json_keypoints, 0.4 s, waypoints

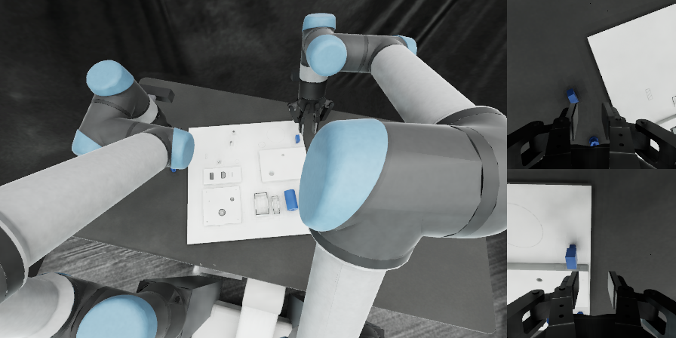R 582 -68 73, -47 -13 -87, 28 -96 -1, 31. L 462 338 81, 8 -10 -99, -9 -99 9, 26. Camera 143 26 758, 37 7 -93, 18 -98 0
{"right": {"points": [638.4, -52.4, 178.4, 575.2, -43.6, 73.6, 589.6, -92.4, 73.2]}, "left": {"points": [451.5, 350.6, 200.0, 459.5, 315.4, 83.3, 463.8, 361.2, 78.9]}}

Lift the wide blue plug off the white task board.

{"right": {"points": [644.1, -20.5, 170.6, 579.0, -13.7, 66.8, 594.3, -62.3, 66.5]}, "left": {"points": [451.4, 350.6, 200.0, 459.5, 315.5, 83.3, 463.8, 361.1, 78.9]}}
